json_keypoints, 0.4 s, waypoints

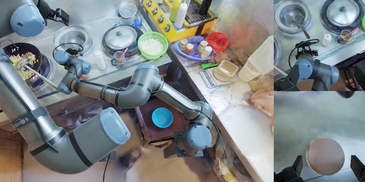R 559 427 51, 39 3 -92, 9 -100 1, 79. L 439 341 546, 46 -5 -89, -9 -100 1, 88. Camera -134 25 999, 46 -2 -89, -5 -100 -1
{"right": {"points": [512.1, 424.2, 161.7, 554.8, 476.7, 51.0, 563.5, 378.3, 51.7]}, "left": {"points": [384.3, 346.3, 652.6, 434.3, 287.0, 546.4, 444.3, 394.1, 545.8]}}

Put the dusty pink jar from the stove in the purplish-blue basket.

{"right": {"points": [520.5, 425.6, 141.8, 563.3, 478.4, 31.2, 571.2, 379.8, 31.5]}, "left": {"points": [384.1, 346.7, 652.5, 434.6, 287.6, 546.5, 444.3, 394.8, 545.9]}}
